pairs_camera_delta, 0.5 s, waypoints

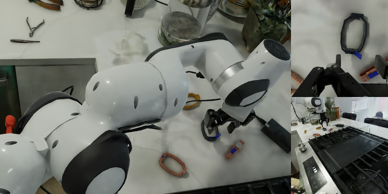R 220 98 1022, -20 59 78, 97 -2 26, 61. Camera 869, 20 -60 -78

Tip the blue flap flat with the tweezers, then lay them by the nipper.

position x=-3 y=+1 z=-4 rotation rx=-0.8 ry=+0.7 rz=+0.7 grip=-1
